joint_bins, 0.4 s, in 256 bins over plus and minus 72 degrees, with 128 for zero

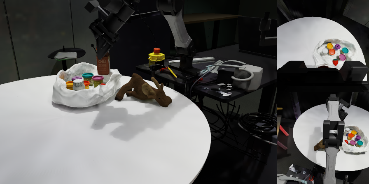R joints 15 127 126 -63 35 48, 503 66 195, 50 -46 -74, -66 -75 2, 41. Camera 918 874 414, -54 -76 -37, -82 58 0

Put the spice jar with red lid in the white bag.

119 131 119 139 127 128 0
